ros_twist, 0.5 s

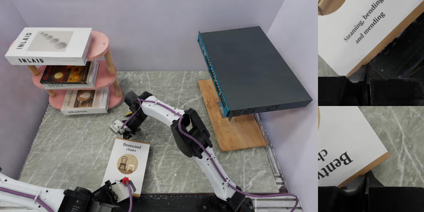R 273 118 50, -53 61 -60, 68 72 14, 0. L 46 153 59, 52 -26 -82, -78 -54 -32, 0. Camera -89 -44 844, 57 1 -82, 0 -100 -1

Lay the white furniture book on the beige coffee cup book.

right_twist: {linear: {x: 0.064, y: 0.017, z: 0.071}, angular: {x: 0.59, y: -0.21, z: 0.03}}
right_gripper: {position: 0.000}
left_twist: {linear: {x: 0.064, y: 0.037, z: 0.072}, angular: {x: 0.60, y: -0.12, z: -0.20}}
left_gripper: {position: 0.000}
